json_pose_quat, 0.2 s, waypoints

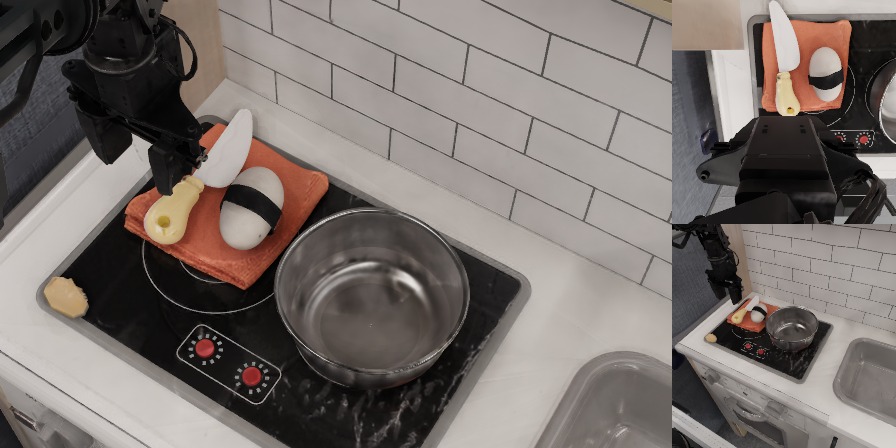R 318 159 88, 0 0 -100, 1 -100 0, 40. Camera 43 -174 616, 47 32 -82, 56 -83 0
{"arm": {"position": [0.318, 0.159, 0.088], "rotation": [0.001, -1.000, -0.007, 0.002], "gripper": 0.040}}

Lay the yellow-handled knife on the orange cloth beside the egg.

{"done": true}
